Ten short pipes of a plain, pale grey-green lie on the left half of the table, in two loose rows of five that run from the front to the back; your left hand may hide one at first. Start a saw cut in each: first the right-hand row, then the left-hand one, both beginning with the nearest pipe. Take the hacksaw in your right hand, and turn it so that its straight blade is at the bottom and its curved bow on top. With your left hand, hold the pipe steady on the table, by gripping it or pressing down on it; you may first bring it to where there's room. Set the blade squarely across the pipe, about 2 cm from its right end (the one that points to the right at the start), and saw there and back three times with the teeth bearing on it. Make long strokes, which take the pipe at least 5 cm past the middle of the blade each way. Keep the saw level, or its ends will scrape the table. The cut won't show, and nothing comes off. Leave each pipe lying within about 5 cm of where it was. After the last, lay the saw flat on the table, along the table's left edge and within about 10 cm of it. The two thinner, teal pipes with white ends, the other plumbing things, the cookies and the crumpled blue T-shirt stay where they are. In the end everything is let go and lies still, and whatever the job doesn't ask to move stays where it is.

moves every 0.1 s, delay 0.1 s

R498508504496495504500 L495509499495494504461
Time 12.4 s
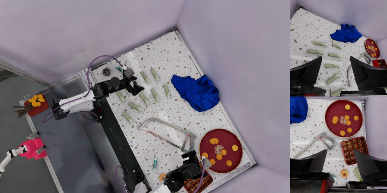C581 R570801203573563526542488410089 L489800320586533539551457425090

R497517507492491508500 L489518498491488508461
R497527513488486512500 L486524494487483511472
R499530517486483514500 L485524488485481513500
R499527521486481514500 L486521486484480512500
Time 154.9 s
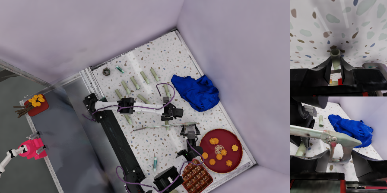C581 R568840259493512599596474509069 L533862267503600500599497515025

R488499497498501494490 L498502501
R495499496497502496490 L499499501
R496488497496501499490 L499494501
R496476496495501500490 L498489500
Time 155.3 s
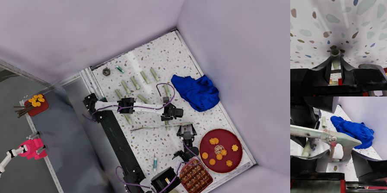C581 R564838258494511599596472509069 L533862267503600500599497515025

R496477497495501500490 L498489501
R499467499498501498490 L498487502
R502463502501501495490 L498486503
R504461504502501494490 L499485504
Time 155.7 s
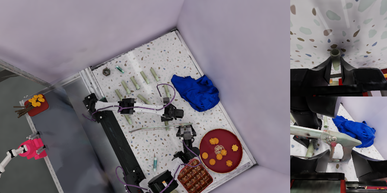C581 R563836256493516599596476510069 L533862266502600500599498514025

R506459505503501492490 L500484504
R506458505503501492490 L501483504
R505460505503501492490 L501482504
R504463504503501492490 L501482504
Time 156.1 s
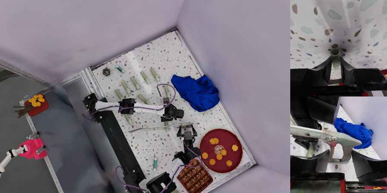C581 R563831257494515599596475510069 L532862266500600500599500514025

R504465504503501493490 L502481505
R504466504503500493490 L502481505
R505465505503500492490 L503480505
R504465504503500492490 L503481505
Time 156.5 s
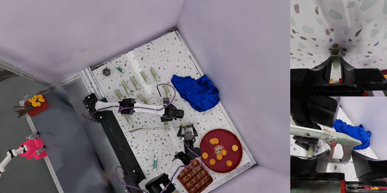C581 R563829257494515599596474510069 L532861266499600500599501514025

R503467504503500492490 L503481505
R503470503503501493490 L503482505
R503471503503501493490 L503483505
R503472503503500493490 L503484505
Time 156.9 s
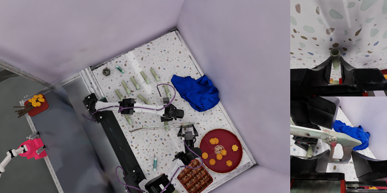C581 R564827257494515599596473510069 L532860266499600500599501514025

R503472503503500493490 L504485504
R503474503503500493490 L503488504
R502481503503501495490 L503489504
R501493501 L502491504
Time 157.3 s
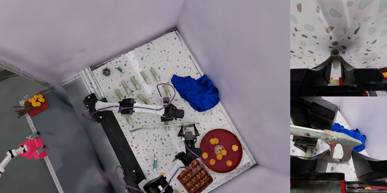C581 R564821258495512599594468509069 L532859266500600500599500514025

R501504500 L502492503
R501508500 L502492502
R502507500 L501493502
R501507500 L501495501
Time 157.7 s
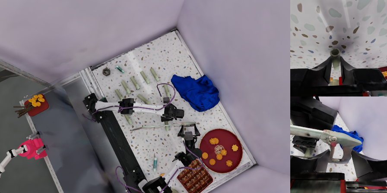C581 R564818258495511599594466508069 L532858266501600500599499514025

R501507500 L500498501
R500507500 L500502501
R500507500 L499505501
R500507500 L499506501
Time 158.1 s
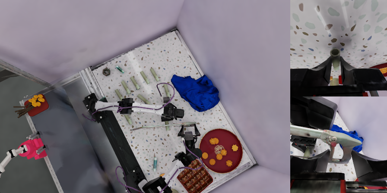C581 R564818258496511599594466508069 L533855266503600500599497514025

R500507500 L499506500
R499506499 L499505500
R499504499 L499505500
R499502499 L499505500
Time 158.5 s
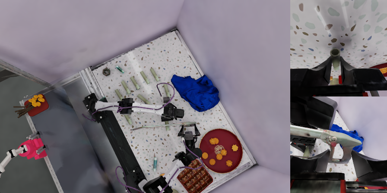C581 R565820258496512599594466508069 L533855266503600500599497514025

L499505500
L499505500
L499505500
L499505500
L499504500
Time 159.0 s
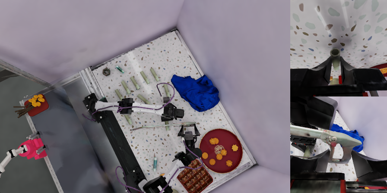C581 R564820258496512599594467508069 L533856266503600500599497514025

L500504500
L501503500
L501502500
L501502500
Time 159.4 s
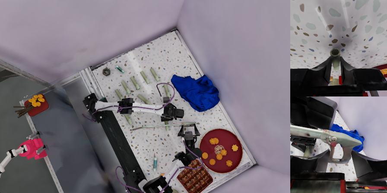C581 R564820258496512599594467508069 L532856266502600500599498514025

L506494504501500494490
L512487508501501487490
L505474514502501485490
L503451519501501482490
L502439525501500482490
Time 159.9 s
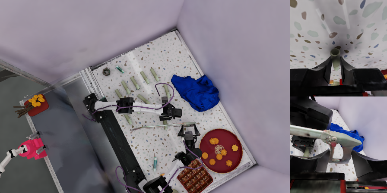C581 R564820258496512599594467508069 L530860268503600501599497515025

L497443529501498485490
L490463534500496492490
L483481536500495499490
L482492537499494502490
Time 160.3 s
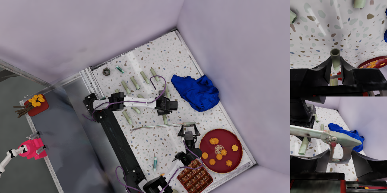C581 R564820258496512599594467508069 L527847278513599502597487520025

L482494537499493503490
L481492535498493503490
L482488534498494501490
L480487534497494502490
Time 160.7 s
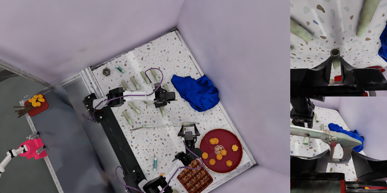C581 R564820258496512599594467508069 L523850291507600503595492530025

L478487533497494503490
L479488532497493503490
L477491531496493504490
L479493530496493503490
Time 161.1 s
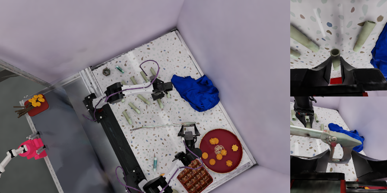C581 R564820258496512599594467508069 L517850304503600503592496539025

L482494529497493502490
L487502523497496500490
L491507515498498499490
L496506505
